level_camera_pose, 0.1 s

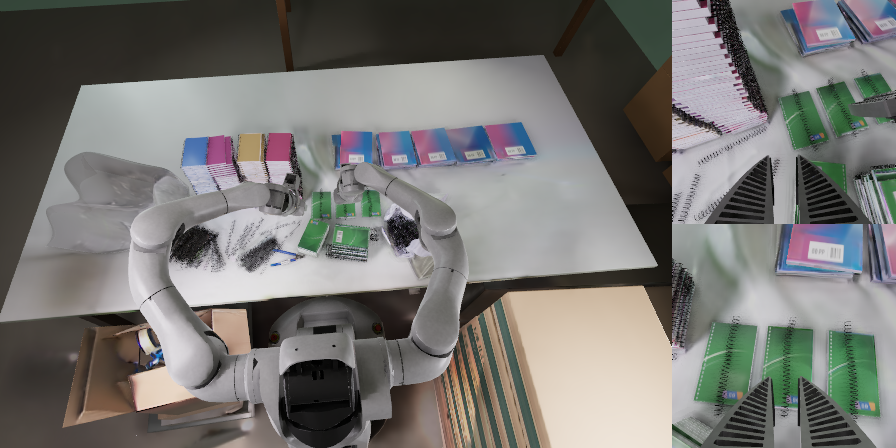R 24 1229 775, -5 93 36, 99 0 12, 28. L -147 1158 705, 11 89 45, 97 0 -23, 27. Camera 1310, -1 88 48, 100 1 0
R506807444495593536599500512028 L463790426511589545597500477027

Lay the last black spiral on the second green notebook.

R507794441495593536599501512029 L463790426510589545597500477029
